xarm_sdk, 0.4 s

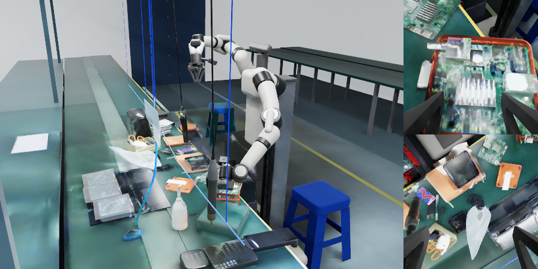R 294 -135 472, 2 21 -98, 51 84 19, 89. L 329 315 73, -38 -61 -69, -85 53 0, 59. Camera 917 1635 848, -32 -88 -34, -94 34 0
right.set_servo_cartesian([294.0, -134.7, 471.6, 168.8, -5.1, 149.8])
right.set_gripper_position(840)
left.set_servo_cartesian([328.5, 314.9, 72.5, -179.8, -46.2, -122.1])
left.set_gripper_position(556)

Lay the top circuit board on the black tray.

right.set_servo_cartesian([294.0, -134.4, 471.6, 168.7, -5.1, 149.9])
left.set_servo_cartesian([325.6, 315.7, 63.3, -180.3, -46.4, -121.6])
left.set_gripper_position(541)
